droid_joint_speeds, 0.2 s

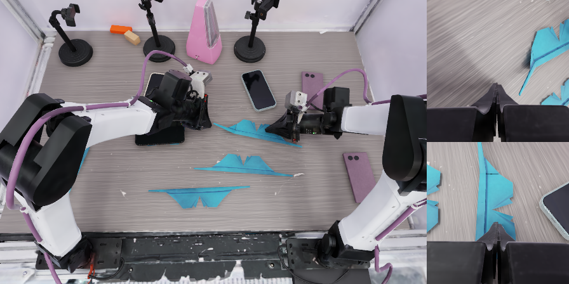R joints -6 113 50 -8 -69 -68, 343 -192 22, 20 92 -34, 98 -22 -3, 0. L joints -34 116 65 4 18 -18, 361 -6 27, 37 -62 -70, -48 -77 43, 0. Camera 15 -13 709, 38 -1 -92, 0 -100 1

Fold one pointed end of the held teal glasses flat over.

[0.00, 0.00, 0.00, -0.01, 0.00, 0.00, 1.00, 0.00, 0.01, 0.00, 0.01, 0.01, 0.00, 1.00]
